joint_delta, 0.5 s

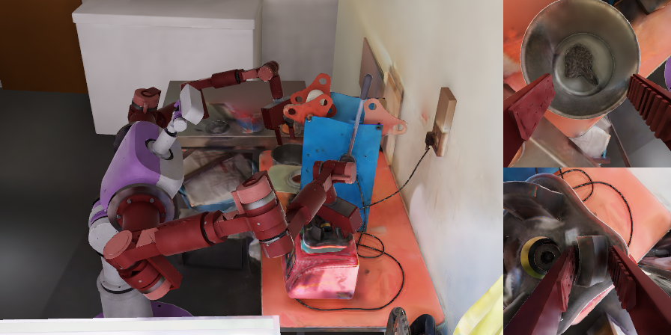R joints 64 69 -23 -84 108 61 23, 678 -157 246, 34 21 -92, 59 -81 4, 29. L joints -18 35 -34 -85 -86 94 27, 656 518 162, 17 -23 -96, -81 -59 0, 65. Base. Camera 224 -1355 1332, 13 82 -56, 99 -15 0

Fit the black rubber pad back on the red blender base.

R493505490492489488514481 L500500500500500500500499
